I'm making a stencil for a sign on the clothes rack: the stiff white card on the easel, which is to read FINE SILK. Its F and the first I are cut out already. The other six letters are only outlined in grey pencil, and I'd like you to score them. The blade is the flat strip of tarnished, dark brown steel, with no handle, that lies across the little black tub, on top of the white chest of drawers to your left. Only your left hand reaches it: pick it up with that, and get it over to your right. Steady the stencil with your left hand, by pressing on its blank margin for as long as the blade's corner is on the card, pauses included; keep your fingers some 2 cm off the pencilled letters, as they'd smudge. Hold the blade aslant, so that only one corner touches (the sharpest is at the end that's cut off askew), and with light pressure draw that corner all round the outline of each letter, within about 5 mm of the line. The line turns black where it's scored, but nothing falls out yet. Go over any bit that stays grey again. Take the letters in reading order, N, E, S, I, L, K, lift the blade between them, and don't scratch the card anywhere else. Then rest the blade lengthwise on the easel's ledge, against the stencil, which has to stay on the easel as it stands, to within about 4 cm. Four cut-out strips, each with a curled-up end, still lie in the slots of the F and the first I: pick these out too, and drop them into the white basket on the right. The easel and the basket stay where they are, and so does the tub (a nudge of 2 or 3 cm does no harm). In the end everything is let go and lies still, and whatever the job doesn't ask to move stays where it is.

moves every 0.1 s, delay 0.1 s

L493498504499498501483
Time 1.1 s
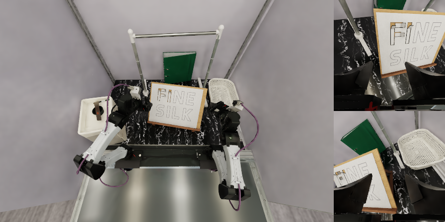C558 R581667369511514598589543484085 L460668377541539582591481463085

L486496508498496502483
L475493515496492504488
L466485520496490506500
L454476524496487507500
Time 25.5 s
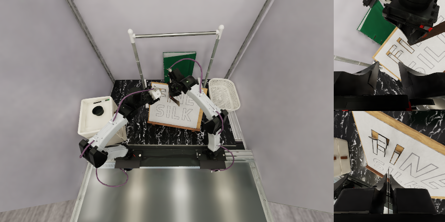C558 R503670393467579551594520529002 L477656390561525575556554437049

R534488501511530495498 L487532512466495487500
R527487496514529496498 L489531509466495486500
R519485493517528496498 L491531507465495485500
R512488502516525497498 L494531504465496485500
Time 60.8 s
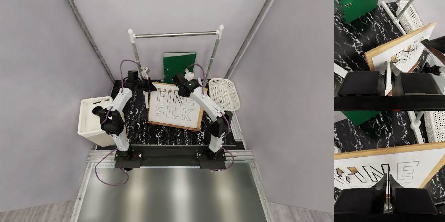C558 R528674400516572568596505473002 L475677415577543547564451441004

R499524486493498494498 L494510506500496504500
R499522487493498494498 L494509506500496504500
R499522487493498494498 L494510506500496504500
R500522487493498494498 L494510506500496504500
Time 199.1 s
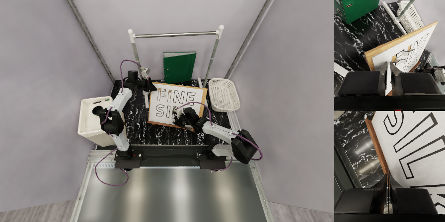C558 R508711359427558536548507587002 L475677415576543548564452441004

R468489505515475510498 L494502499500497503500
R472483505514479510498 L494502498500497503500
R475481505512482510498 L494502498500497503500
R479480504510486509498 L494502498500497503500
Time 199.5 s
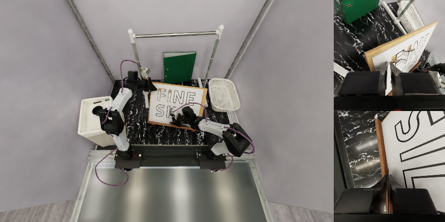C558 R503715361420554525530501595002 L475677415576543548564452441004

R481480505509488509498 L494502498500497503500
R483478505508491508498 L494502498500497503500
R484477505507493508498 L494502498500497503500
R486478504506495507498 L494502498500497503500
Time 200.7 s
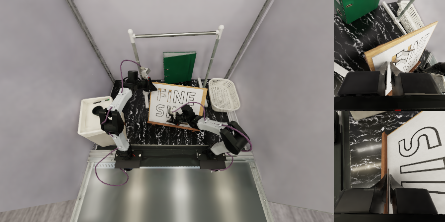C558 R498710362413545520519495598002 L475677415576543548564452441004

L494502498500497503500
R500502500 L493502499500497503500
R501503499 L494502498500497503500
R501506499 L494502498500497503500
R501510499 L494502499500497503500
R502515498 L494502499500497503500
R504521496 L494502499500497503500
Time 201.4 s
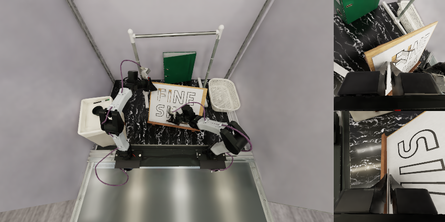C558 R497709363412544520519493598002 L475677415576543548564452441004

R505525494497500498498 L494502498500497503500
R506526493497500498498 L494502498500497503500
R505522494497500498498 L494502498500497503500
R505519495497500498498 L494502499500497503500
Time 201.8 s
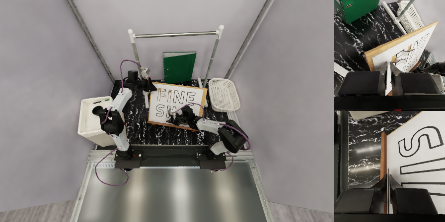C558 R497712362412543520519493598002 L475677415576543548564452441004

R505517495497500498498 L494502499500497503500
R505517495497500498498 L494502499500497503500
R506516495497501498498 L494502499500497503500
R506516494497501497498 L494502499500497503500
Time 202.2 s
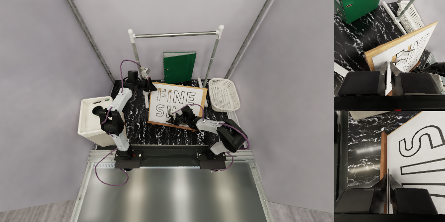C558 R497713363412543520519493598002 L475677415576543548564452441004

R506516494497501497498 L494502498500497503500
R506515495497501497498 L494502499500497503500
R506514496497501497498 L494502499500497503500
R504509498 L494502499500497503500
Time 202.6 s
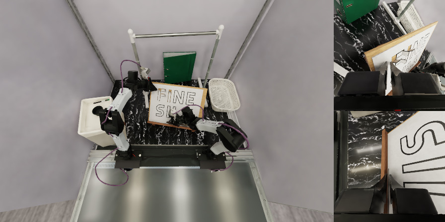C558 R498715362412544519519494598002 L475677415576543548564452441004

R502504499 L494502499500497503500
R501501500 L494502499500497503500
L494502499500497503500
L494502499500497503500
L494502499500497503500
R501501501500501500514 L494502499500497503500
R501501501500500500507 L494502499500497503500
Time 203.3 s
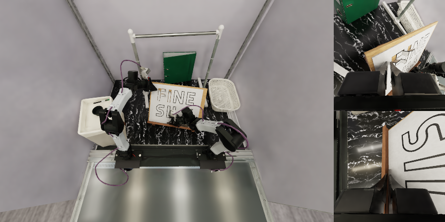C558 R498717361413545519519495598002 L475677415576543548564452441004

R501500500500500500505 L494502499500497503500
L494502499500497503500
L494502499500497503500
L494502499500497503500
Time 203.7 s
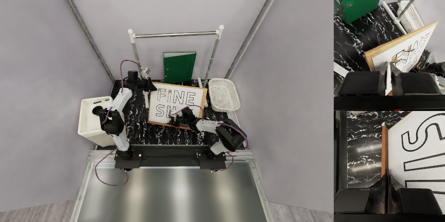C558 R498717361413545519519495598007 L475677415576543548564452441004

L494502499500497503500
L494502499500497503500
L494502499500497503500
L494502499500497503500
R497494503 L494502499500497503500
R494489506 L494502499500497503500
R495488507 L494502499500497503500
R495486509 L494502499500497503500
R497488510 L494503499500497503500
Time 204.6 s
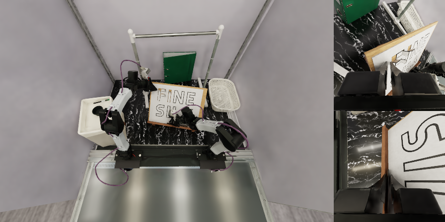C558 R498716362413546519519495598006 L475677415576543548564452441004

R498489509 L494502499500497503500
R497482509502499502500 L494502499500497503500
R496475508504498503500 L494502499500497503500
R496473506504497503500 L494502499500497503500
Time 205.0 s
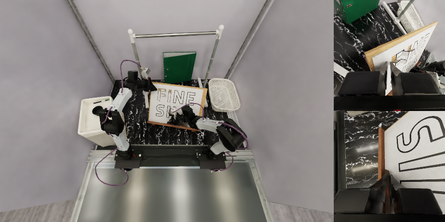C558 R499714364414546521521495598006 L475677415576543548564452441004

R496471504504497503500 L494502499500497503500
R494469500502498502500 L494502499500497503500
R492469496500499501500 L494502499500497503500
R493466494 L494502499500497503500
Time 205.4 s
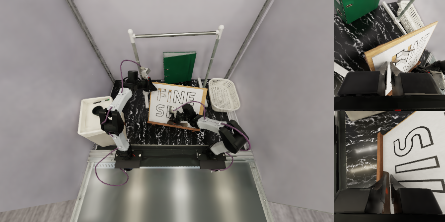C558 R499709365413544522522494597006 L475677415576543548564452441004

R495463493 L494502499500497503500
R497468493 L494503499500497503500
R498473494 L494503499500497503500
R498483496 L494502499500497503500
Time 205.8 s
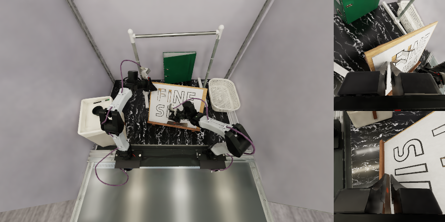C558 R498700364412543522521493598006 L475677415576543548564452441004

R497490497 L494502499500497503500
R497492498 L494503499500497503500
R496491499 L494503499500497503500
R495490500 L494502499500497503500
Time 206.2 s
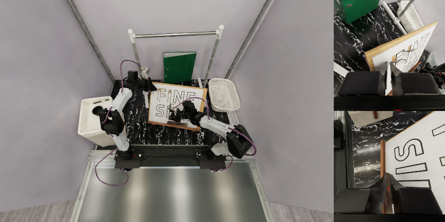C558 R499699363413545521521494598006 L475677415576543548564452441004

R495489500 L494503499500497503500
R496489501 L494503499500497503500
R498493501 L494502499500497503500
R500497500 L494503499500497503500
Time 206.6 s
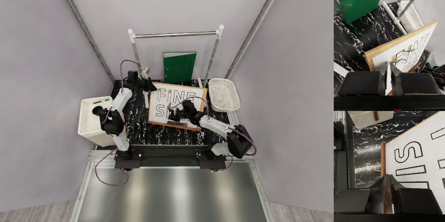C558 R497697363413544521521494598006 L475677415576543548564452441004

R500499500 L494503499500497503500
L494502499500497503500
R500498501499503501530 L494503499500497503500
R500496503499505501530 L494503499500497503500
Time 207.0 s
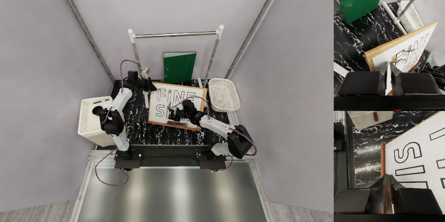C558 R498697363413544522521494598010 L475677415576543548564452441004

R500492506499510501521 L494503499500497503500
R500489510499514500500 L494503499500497503500
R500485514499520500500 L494503499500497503500
R500482518498524500500 L494503499500497503500
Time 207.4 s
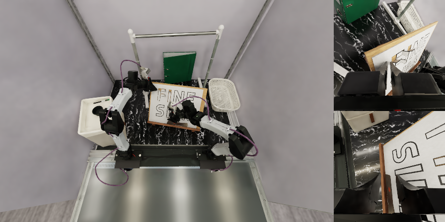C558 R497695364415544528529495596036 L475677415576543548564452441004

R503482520497528500500 L494503499500497503500
R505483521497530500500 L494503499500497503500
R506484522497531500500 L494503499500497503500
R507485522497532500500 L494503499500497503500
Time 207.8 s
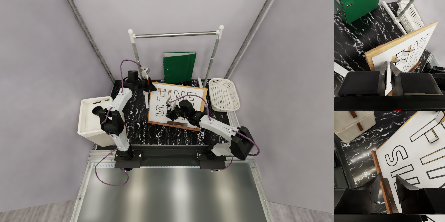C558 R496688368423544546550497587036 L475677415576543548564452441004

R508485523496532500500 L494503499500497503500
R508488524496533499500 L494503499500497503500
R509492524495533498500 L494503499500497503500
R510496523495533497500 L494503499500497503500
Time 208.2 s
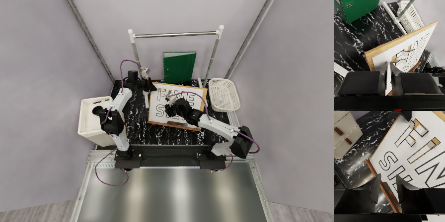C558 R496680373437544564571500571036 L475677415576543548564452441004

R511496522495533497500 L494503499500497503500
R512496521495533497500 L494502499500497503500
R512497520495533497500 L494503499500497503500
R513498519495533497500 L494503499500497503500
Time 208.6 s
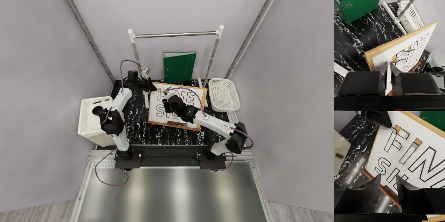C558 R496675379456546577587502549036 L475677415576543548564452441004

R514500517495533496500 L494503499500497503500
R515502516495533496500 L494503499500497503500
R516503514495532495500 L494503499500497503500
R517505513495532495500 L494503499500497503500
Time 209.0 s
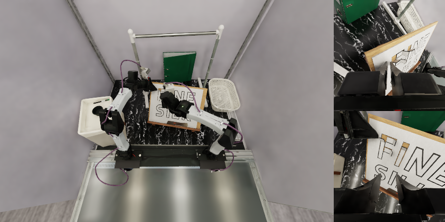C558 R496670384478549584597506523036 L475677415576543548564452441004

R518506512495533494500 L494503499500497503500
R518507511495533494500 L494503499500497503500
R519507515496526493500 L494503499500497503500
R521507518497519491500 L494503499500497503500
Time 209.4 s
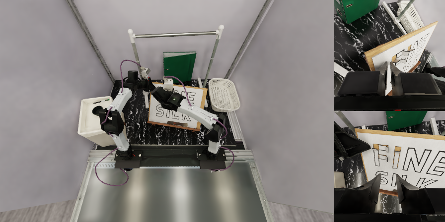C558 R495666388499553585600509496036 L475677415576543548564452441004

R524512523497512491500 L494503499500497503500
R524514529498508491500 L494503499500497503500
R522518530499506492500 L494503499500497503500
R516521526499504492500 L494503499500497503500
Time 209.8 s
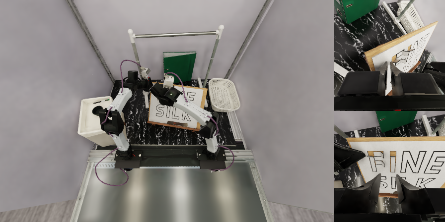C558 R499666394509554583599507484036 L475677415576543548564452441004

R508520520499501494500 L494503499500497503500
R503522516499500494500 L494503499500497503500
R503523514498500494500 L494503499500497503500
R503521513498500494500 L494503499500497503500
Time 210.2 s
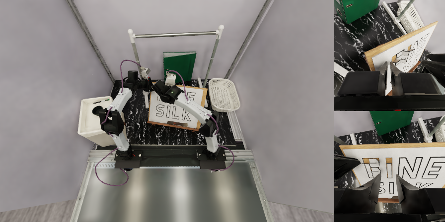C558 R501667398512553584598506483036 L475677415576543548564452441004

R503520511498500494500 L494503499500497503500
R504520509498500494500 L494503499500497503500
R503520507497500494500 L494503499500497503500
R504519507497500494500 L494503499500497503500
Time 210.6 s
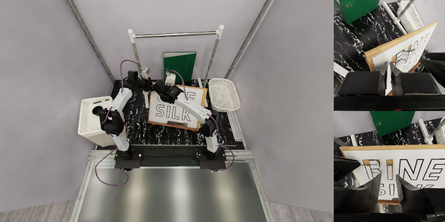C558 R501668400512553584598506483036 L475677415576543548564452441004

R504517506497500495500 L494503499500497503500
R503517506497500495500 L494503499500497503500
R503517505497501496500 L494503499500497503500
R501513504498500497500 L494503499500497503500
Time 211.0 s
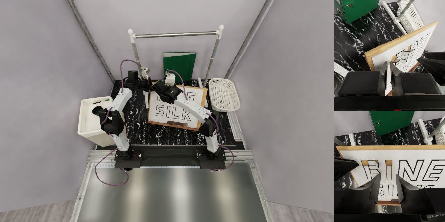C558 R502670400513553584598503483036 L475677415576543548564452441004

R501507501 L494503499500497503500
R500500500 L494503499500497503500
R500496500 L494503499500497503500
R500494500 L494503499500497503500
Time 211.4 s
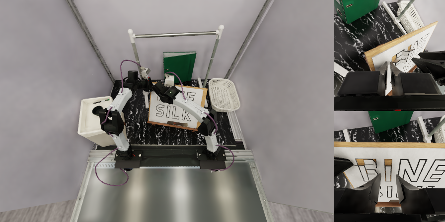C558 R502674401514555582599500483036 L475677415576543548564452441004

R500495499 L494503499500497503500
R501495499 L494503499500497503500
R501495499 L494503499500497503500
R501495499 L494503499500497503500
R501495499 L494503499500497503500
R501496499 L494503499500497503500
R501496499 L494503499500497503500
R501496499 L494503499500497503500
R501496499 L494503499500497503500
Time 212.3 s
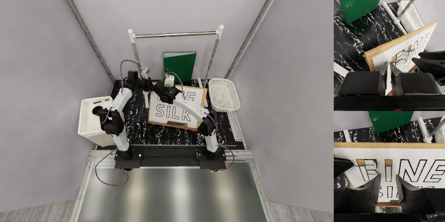C558 R502674401514554583599500483036 L475677415576543548565452441004

R501497500 L494503499500497503500
L494503499500497503500
L494503499500497503500
L494503499500497503500
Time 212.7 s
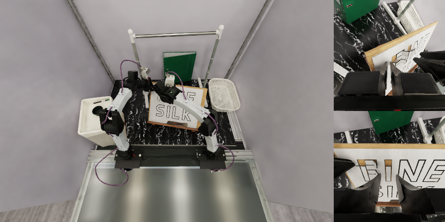C558 R502673401514554583599501483036 L475677415576543548565452441004

L494503499500497503500
R500501504501501500500 L494503499500497503500
R501501508 L494503499500497503500
R501502511502502500500 L494503499500497503500
R501504513 L494503499500497503500
R500507513 L494503499500497503500
R500509513 L494503499500497503500
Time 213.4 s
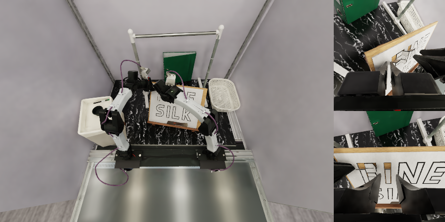C558 R503672403514553584598503481036 L475677415576543548565452441004

R499512512 L494503499500497503500
R498514511499499497500 L494503499500497503500
R497516508498499497500 L494503499500497503500
R497518507498499496500 L494503499500497503500
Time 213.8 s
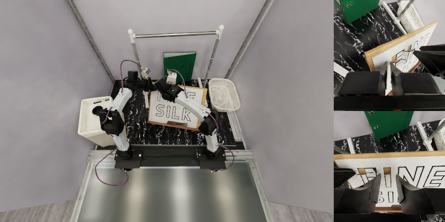C558 R504671406514551585598505480036 L475677415576543548565452441004

R496519505497499496500 L494503499500497503500
R497519505497499496500 L494503499500497503500
R497518505497499496500 L494503499500497503500
R496518504497499496500 L494503499500497503500
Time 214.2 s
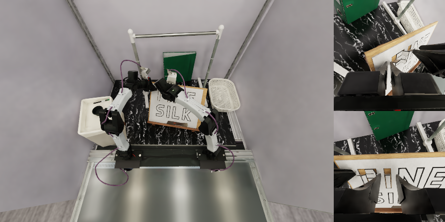C558 R504671407514551585598505480036 L475677415576543548565452441004

R496519504497499496500 L494503499500497503500
R496519503497499496500 L494503499500497503500
R496519503497499496500 L494503499500497503500
R497517503497499497500 L494503499500497503500
